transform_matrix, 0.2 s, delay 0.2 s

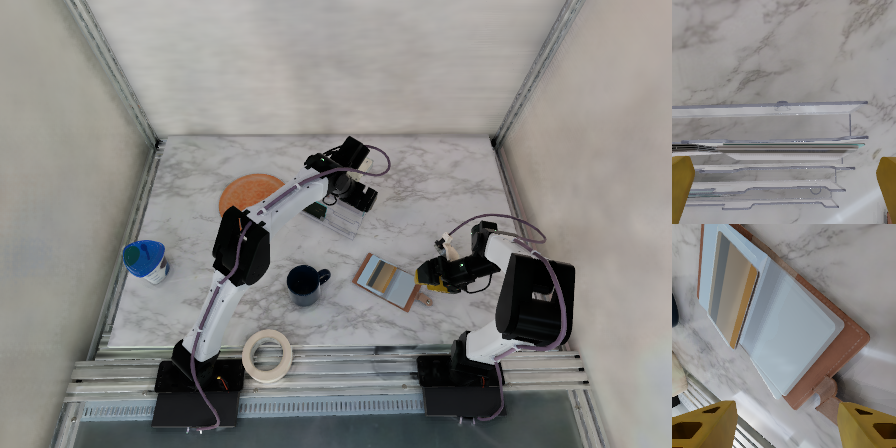R 209 -240 55, 3 66 -75, -1 -75 -66, 50. L 448 -59 119, 40 -27 -87, -55 -83 1, 93. Camera -160 16 970, 51 -3 -86, -2 -100 2
right matrix: 0.999 -0.013 0.029 0.209 -0.029 -0.753 0.657 -0.240 0.013 -0.658 -0.753 0.055; gripper: 0.050
left matrix: 0.729 -0.553 0.404 0.448 -0.480 -0.833 -0.274 -0.059 0.488 0.006 -0.873 0.119; gripper: 0.093

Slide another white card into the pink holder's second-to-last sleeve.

right matrix: 1.000 -0.015 0.028 0.209 -0.029 -0.752 0.659 -0.240 0.011 -0.659 -0.752 0.055
left matrix: 0.749 -0.553 0.364 0.446 -0.496 -0.833 -0.244 -0.058 0.439 0.002 -0.899 0.097
